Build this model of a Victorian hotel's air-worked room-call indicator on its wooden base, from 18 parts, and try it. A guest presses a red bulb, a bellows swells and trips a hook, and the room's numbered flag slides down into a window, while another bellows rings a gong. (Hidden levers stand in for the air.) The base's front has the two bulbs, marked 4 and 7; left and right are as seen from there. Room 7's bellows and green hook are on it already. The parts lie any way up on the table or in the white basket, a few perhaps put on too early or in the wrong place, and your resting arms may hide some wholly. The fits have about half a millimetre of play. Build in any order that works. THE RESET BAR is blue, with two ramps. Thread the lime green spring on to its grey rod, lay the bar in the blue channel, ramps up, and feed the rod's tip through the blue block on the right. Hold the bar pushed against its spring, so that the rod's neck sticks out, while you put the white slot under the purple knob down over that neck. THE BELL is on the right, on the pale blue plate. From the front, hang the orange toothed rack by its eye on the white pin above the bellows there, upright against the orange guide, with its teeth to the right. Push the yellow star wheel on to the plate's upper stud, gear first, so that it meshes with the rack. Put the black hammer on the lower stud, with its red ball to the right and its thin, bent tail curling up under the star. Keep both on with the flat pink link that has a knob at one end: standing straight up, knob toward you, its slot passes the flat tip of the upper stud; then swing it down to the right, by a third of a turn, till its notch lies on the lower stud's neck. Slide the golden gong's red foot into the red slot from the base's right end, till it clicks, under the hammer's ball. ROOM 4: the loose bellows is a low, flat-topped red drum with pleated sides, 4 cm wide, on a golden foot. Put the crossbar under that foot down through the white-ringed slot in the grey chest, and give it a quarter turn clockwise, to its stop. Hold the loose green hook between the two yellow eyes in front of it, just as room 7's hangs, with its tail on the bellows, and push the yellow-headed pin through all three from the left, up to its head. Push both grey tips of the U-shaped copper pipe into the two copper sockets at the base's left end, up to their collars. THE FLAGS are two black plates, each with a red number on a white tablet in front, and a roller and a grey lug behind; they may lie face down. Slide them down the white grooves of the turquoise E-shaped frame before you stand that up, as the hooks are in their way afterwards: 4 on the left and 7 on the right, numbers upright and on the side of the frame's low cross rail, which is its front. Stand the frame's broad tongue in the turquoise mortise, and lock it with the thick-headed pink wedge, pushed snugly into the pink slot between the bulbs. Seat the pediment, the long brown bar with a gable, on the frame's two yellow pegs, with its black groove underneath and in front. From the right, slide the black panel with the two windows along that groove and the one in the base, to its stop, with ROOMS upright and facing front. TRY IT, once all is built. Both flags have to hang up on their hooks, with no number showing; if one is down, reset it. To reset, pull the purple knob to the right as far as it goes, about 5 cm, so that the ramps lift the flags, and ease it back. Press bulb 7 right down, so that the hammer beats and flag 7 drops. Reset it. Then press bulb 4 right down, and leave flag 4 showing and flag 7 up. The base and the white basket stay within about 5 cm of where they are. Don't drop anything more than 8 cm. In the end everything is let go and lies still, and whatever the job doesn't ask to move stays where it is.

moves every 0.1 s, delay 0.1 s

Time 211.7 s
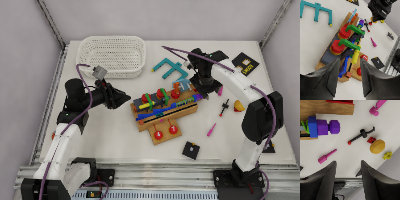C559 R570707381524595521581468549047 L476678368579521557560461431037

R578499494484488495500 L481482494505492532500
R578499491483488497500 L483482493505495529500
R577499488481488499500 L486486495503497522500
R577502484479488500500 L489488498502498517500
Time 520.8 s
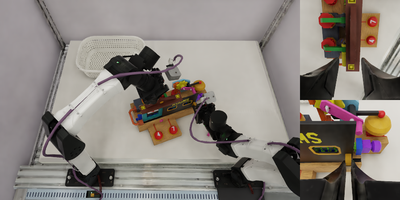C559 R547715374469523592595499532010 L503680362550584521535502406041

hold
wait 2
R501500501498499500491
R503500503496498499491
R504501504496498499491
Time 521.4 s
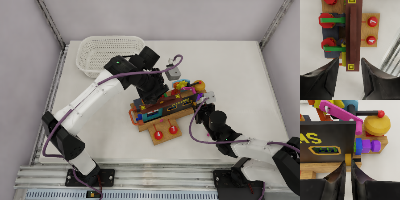C559 R547715374469523592595499532010 L503680362550584521535502406041

R502500503496498499491
R502501503497499499491
R499500502497500499491
R497500500
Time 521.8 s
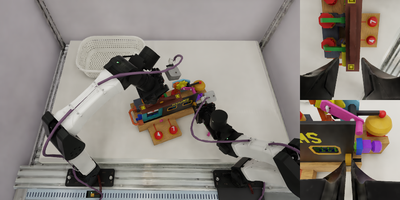C559 R547715374467524591594500534010 L503680362550584521535502406041

R496500500
R495500500497500500491
R493501499
R491501499497499500491
R488501498497499501491
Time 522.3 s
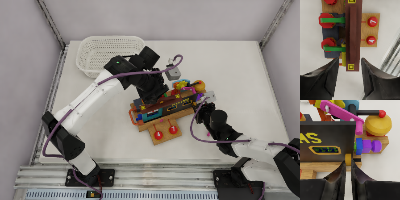C559 R547715374468524592594499533010 L503680362550584521535502406041

R486501497497498501491
R484501496497498501491
R500500500500500500490
R500500500500500500490
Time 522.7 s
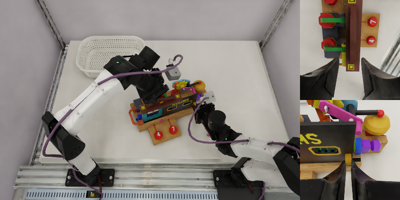C559 R547715374471524593595498530010 L503680362550584521535502406041

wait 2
R501500501498499500490
R503500503496498500490
R504500504496498500490
R502500503496498500490
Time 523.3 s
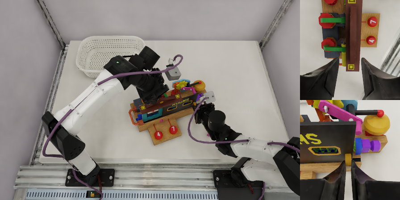C559 R547715374470524592595499532010 L503680362550584521535502406041

R502500503497499499490
R499500501497500499491
R497500500497499499491
R496500500497500499491
R495500500
R492500499
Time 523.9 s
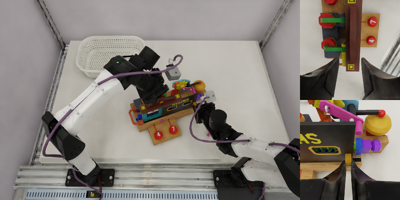C559 R547715374469525592595499532010 L503680362550584521535502406041

R491500499497499499491
R488500498
R486500497497498500491
R484500497497498501490
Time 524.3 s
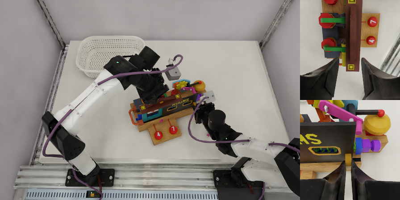C559 R547715374472525593595498530010 L503680362550584521535502406041

R481500495497496501490
R479500494497495501490
R477500494497494502490
R474500493497493502490
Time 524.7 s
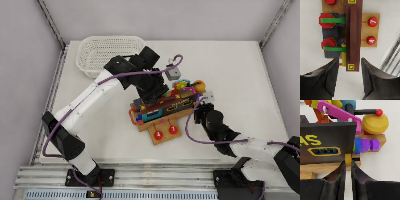C559 R547715374475525594597497526011 L503680362550584521535502406041

R500500500500500500490
R500500500500500500490
hold
hold
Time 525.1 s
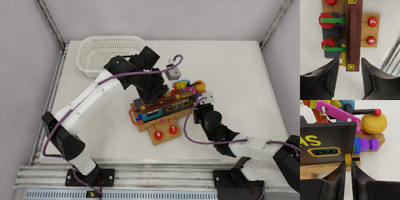C559 R547715374477525594597497525011 L503680362550584521535502406041

R501500501498498500490
R503500503496498500490
R503500503496498500490
R502500502496498499490
R502500502497500499490
R499500501497500499490
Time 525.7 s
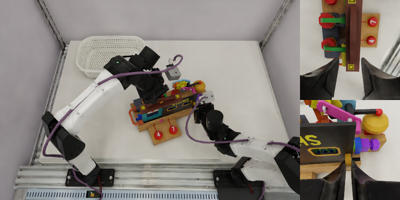C559 R547715374474526593596498527011 L503680362550584521535502406041

R496500500
R497500500
R495501500497500500490
R492501499497499500490
R490501498497499501490
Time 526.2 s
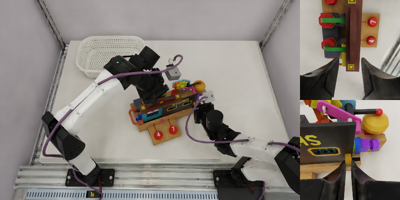C559 R547715374475526593596498527011 L503680362550584521535502406041

R488501497497499501490
R485501496497498501490
R484501496497498501490
R481501495497497502490
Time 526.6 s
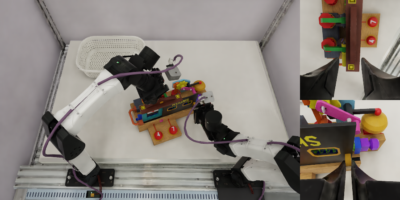C559 R547715374478526594597497524011 L503680362550584521535502406041

R478501494496496502490
R477501494496494502490
R474501493496493503490
R471500491496492503490
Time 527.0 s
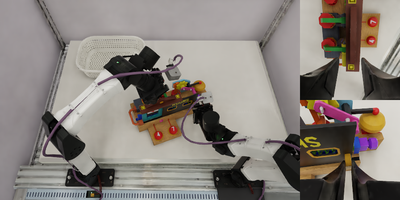C559 R547715374482525595598496520012 L503680362550584521535502406041

R470501491496491503490
R500500500500500500490
R500500500500500500490
hold
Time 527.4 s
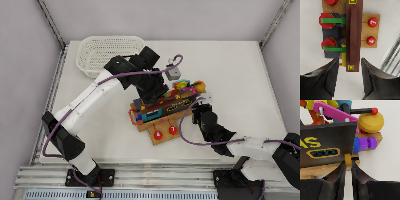C559 R547715373484525595598495518012 L503680362550584521535502406041

hold
R501500501499499500490
R503499503498498500490
R503499503497498500490
R502499502498498500490
R502499502
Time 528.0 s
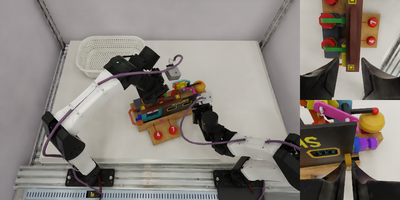C559 R547715374482526595598496520012 L503680362550584521535502406041

R499499501
R497499500499499499490
R496499500
R495498499
R492498499
R490498498499499500490
R488498498
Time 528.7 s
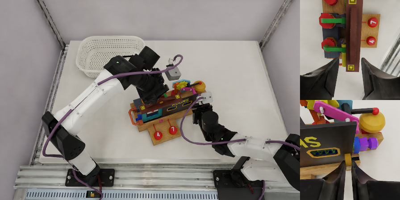C559 R547715373483526595598496519012 L503680362550584521535502406041

R485498497
R484499497498497500490
R481498496498496500490
R478498496498495501490
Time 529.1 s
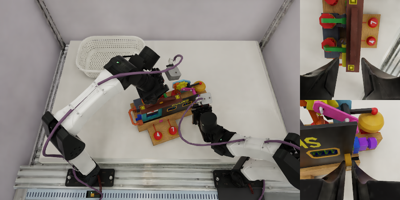C559 R547715373486525596599495516012 L503680362550584521535502406041

R477498495498495501490
R474498495497494501490
R471498494497493502490
R500500500500500500490
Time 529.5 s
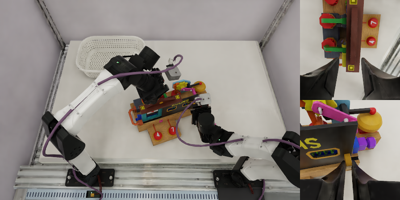C559 R547715373490525596599493512013 L503680362550584521535502406041

R500500500500500500490
hold
hold
hold
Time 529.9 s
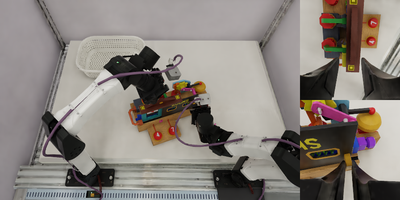C559 R547715373490525596599493512013 L503680362550584521535502406041

R501500501498498500490
R503500503496498500490
R503501503496498500490
R502501503496498500490
R502501502
R499500501
